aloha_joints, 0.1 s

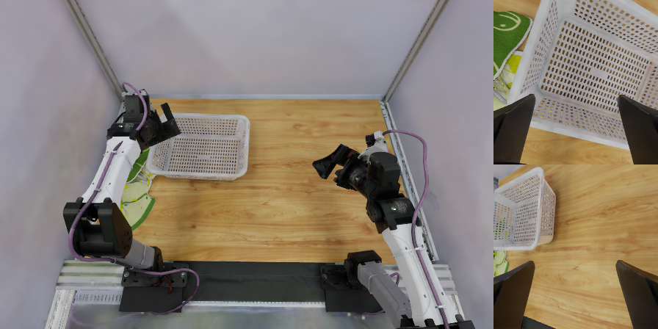R joints 8 44 45 -28 -13 34, 261 -213 245, 83 34 -44, 3 -82 -57, 91. L joints 0 85 76 -37 -3 -23, 398 299 207, 68 5 -73, 32 -92 24, 91. Camera -162 11 975, 51 1 -86, 1 -100 -1
[-0.004, 1.487, 1.319, -0.637, -0.051, -0.402, 1.00, 0.145, 0.761, 0.784, -0.482, -0.221, 0.591, 1.00]

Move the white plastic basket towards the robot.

[-0.020, 1.482, 1.309, -0.642, -0.059, -0.360, 0.66, 0.145, 0.761, 0.784, -0.482, -0.221, 0.591, 1.00]
